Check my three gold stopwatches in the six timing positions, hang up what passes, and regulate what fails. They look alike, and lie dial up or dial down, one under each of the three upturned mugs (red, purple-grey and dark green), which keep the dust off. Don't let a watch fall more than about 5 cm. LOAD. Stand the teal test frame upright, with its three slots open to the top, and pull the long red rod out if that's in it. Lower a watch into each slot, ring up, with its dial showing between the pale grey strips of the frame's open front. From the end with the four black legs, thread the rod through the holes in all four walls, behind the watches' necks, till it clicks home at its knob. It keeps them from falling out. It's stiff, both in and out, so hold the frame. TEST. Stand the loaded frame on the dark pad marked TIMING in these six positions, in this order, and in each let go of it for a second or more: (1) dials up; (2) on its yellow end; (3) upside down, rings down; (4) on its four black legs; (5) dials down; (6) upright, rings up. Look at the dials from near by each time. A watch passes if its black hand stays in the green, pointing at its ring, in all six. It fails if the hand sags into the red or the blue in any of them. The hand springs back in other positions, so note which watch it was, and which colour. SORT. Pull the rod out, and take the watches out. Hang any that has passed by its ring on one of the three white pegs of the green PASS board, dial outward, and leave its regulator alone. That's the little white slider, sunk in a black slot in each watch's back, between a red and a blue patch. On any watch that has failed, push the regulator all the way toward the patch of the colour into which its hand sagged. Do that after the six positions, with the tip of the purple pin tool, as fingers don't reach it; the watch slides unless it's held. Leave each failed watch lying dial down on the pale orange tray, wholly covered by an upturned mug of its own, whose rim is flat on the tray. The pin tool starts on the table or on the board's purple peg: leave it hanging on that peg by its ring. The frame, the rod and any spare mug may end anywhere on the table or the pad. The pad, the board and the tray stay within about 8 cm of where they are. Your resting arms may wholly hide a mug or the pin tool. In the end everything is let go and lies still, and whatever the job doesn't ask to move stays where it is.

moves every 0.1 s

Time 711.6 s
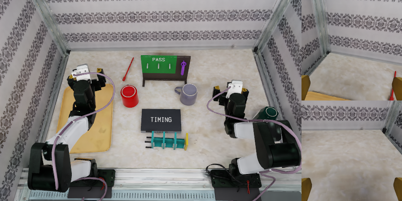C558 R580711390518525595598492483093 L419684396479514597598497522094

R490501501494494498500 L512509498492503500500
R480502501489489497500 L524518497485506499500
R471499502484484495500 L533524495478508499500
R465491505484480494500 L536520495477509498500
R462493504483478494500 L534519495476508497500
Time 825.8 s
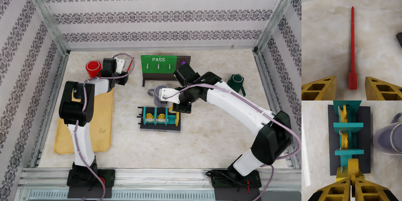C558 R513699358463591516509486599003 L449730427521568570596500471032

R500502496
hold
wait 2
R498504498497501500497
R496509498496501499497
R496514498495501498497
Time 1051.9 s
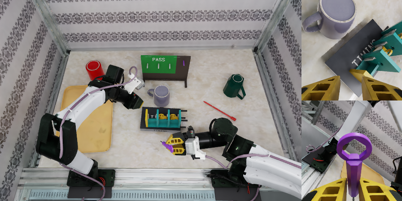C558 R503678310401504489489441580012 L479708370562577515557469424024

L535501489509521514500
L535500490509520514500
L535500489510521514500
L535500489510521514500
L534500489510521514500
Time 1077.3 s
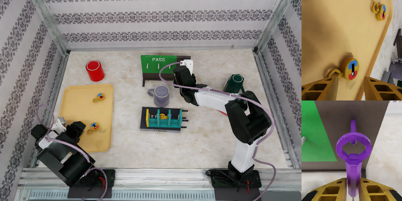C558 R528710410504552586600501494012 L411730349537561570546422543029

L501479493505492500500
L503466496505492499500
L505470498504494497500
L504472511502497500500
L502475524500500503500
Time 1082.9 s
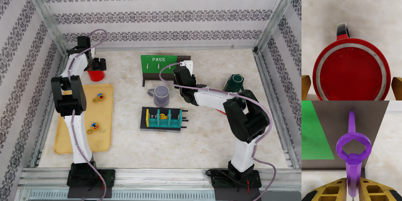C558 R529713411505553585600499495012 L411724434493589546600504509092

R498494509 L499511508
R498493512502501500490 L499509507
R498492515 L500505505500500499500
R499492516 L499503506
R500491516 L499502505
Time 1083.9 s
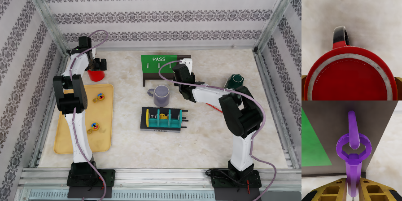C558 R529716416507553584600499493012 L411727436493589545600504509092

R497487507 L500502500
R497487507 L500502500
R497487507
R498488506
R498488505
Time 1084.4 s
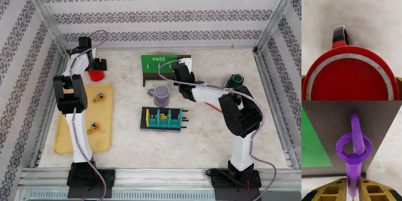C558 R529716416507553584600498493012 L411727436493589545600504509092

R498488504
R498489504503500501490
R498489504503500501490
R498489504504500502490
R498489504504501502490
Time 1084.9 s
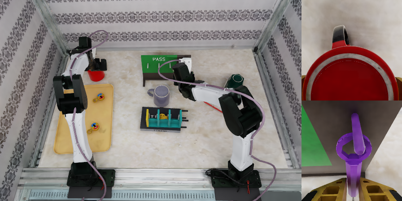C558 R529715416507554584600496493012 L411727436493589545600504509092

R498489504504501502490
R498489504504501502490
R498490504504501502490
R498490504504501502490
R498490504504501502490
R498490504503501502490
R498490504503501502490
R499491504503501502490
R499492503503501502490
R500494502
R500494502
R500494502
R500494502
R500495502
R500495502
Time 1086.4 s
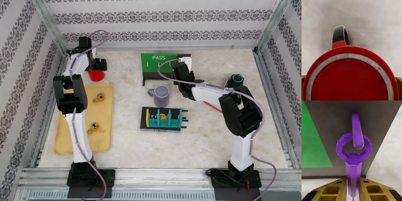C558 R529714417507553584600497493012 L411727436493589545600504509092

R500495501
R500496501
R501498500
R502499499
R502499499
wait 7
R501501497
R501502495
R501503493
R502504492
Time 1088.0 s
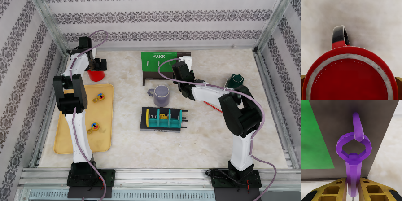C558 R528713417507552585600499493012 L411727436493589545600504509092

R504505490
R504506488
R504507487
R504507486
R504506485
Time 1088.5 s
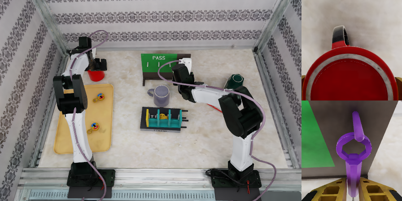C558 R528714416507551586600500492012 L411727436493589545600504509092

R503505484
R503504483
R503502483
R503499484
R503498484499499499490
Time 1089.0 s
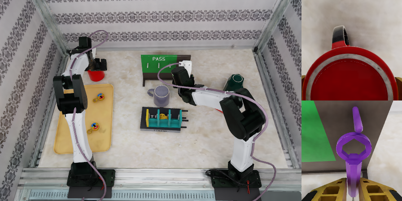C558 R528714412507551586600500492012 L411727436493589545600504509092

R503497486
R504513482493496497490
R503536479486494493490
R502554477480493490490
R502564476477493488490
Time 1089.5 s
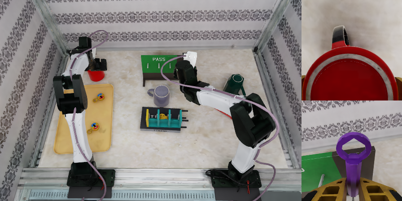C558 R528695414505534594599512490012 L411727436493589545600504509092

R502565477477493488490
R502566477477493488490
R502566477477493488490
R502566477477493488490
R502566477477493488490
R502564477477493488490
R502558480479493489490
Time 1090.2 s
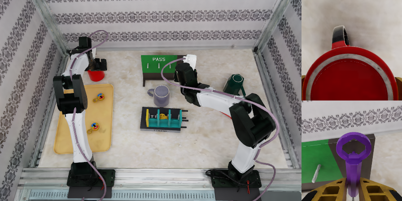C558 R528700412504539592599509492012 L411727436493589545600504509092

R502547483482495490490
R502538487485496491490
R503530490488498492490
R504522492491499494490
R504513494494500495490
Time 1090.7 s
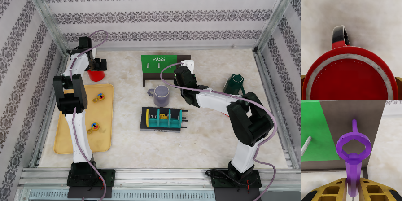C558 R528710409503550586600502495012 L411727436493589545600504509092

R503506497497500497490
R502502499
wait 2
R500498501
R500498501
R500498501
R500498501
R500498501
R500498501
R500498501
R500498504
R501498506
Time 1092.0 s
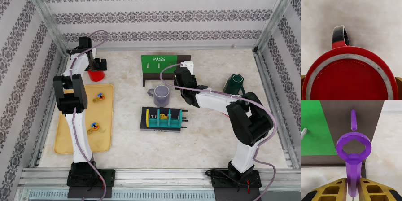C558 R529711408504553585600500496012 L411727436493589545600504509092

R501497509501501499490
R501494511
R501491513503501499490
R503490514503501500490
R503490512503501500490
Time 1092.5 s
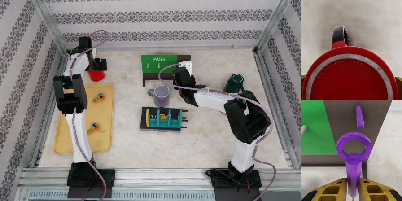C558 R528713409504554584600498497012 L411727436493589545600504509092

R502490510503501500490
R503489509503502501490
R503489509503502501490
R503489508503502501490
R503490508503502501490
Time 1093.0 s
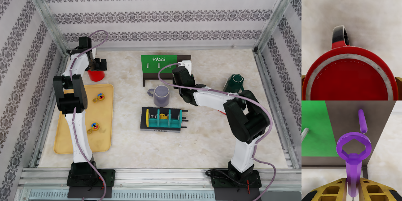C558 R527712410504553585600498497012 L411727436493589545600504509092

R504492506
R504495505
R503497503
R501497502
R499498501
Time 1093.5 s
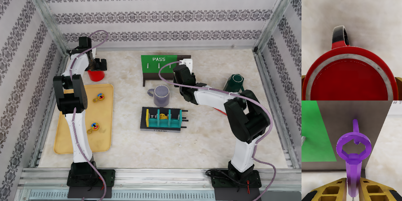C558 R528711411505552585600498495012 L411727436493589545600504509092

hold
hold
R500499501
R502499501
R502498501
R504499502
R502499501
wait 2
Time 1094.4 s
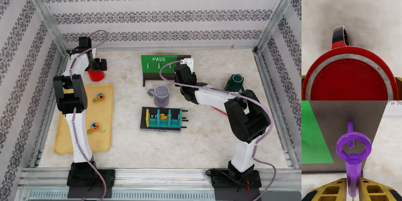C558 R530710412506551586600498494012 L411727436493589545600504509092

hold
R499500501500500500490
R499500502
R499501504
R499501505
R499502506
R500503506
R499502506
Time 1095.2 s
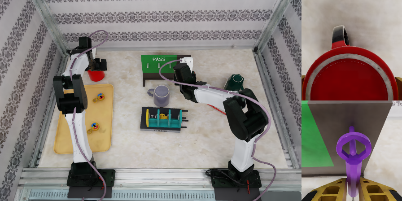C558 R529711414507551586600497494012 L411727436493589545600504509092

R499502506
R499501504
R499501502
R499502501
R499502501
R499502501
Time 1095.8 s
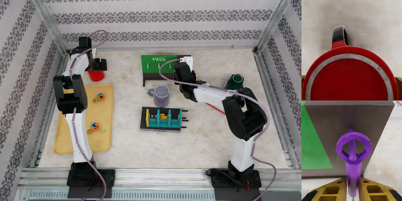C558 R530711415507551586600497494012 L411727436493589545600504509092

hold
hold
R498500500
R498500500
hold
hold
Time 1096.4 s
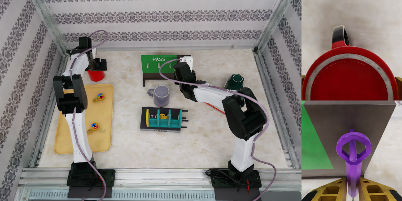C558 R529711415507551586600497494012 L411727436493589545600504509092

hold
hold
hold
R500501502499501500504 L500500500500500500494
R500502504 L500500500500500501494
R501503506 L500500500500500501488
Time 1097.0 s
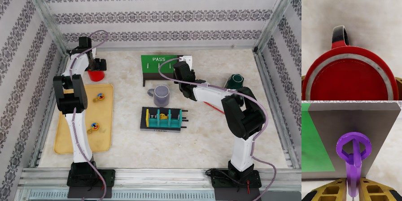C558 R529711417506551586600498494012 L411727436493589545600504509086

R503506505 L499500500500500500488
R503507505499501499500 L498500500500500500488
R502506505 L499500500500500500494
R501504503 L501500500500500500494
L501500500500500500494
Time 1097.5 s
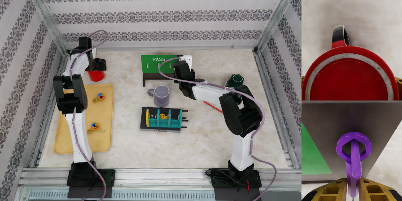C558 R529713419507552585600497493012 L411727436493589545600504509085

L500500500500500500504
hold
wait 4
R500499500500501500522 L500485499502500501500
R500499500500501500522 L500470498503500501500
R500499500500501500514 L500467498504500501500
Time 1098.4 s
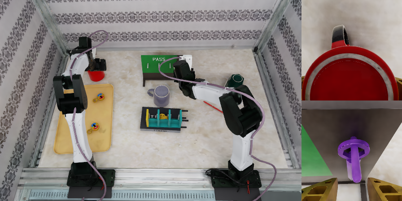C558 R529712419507551586600497493033 L411727436493589545600504509085

L499453497505500501500
R501502499 L500438496507500501500
R501502499 L500435496507500501500
R501502499 L500427486509499501500
R501502499 L499428491512499502500
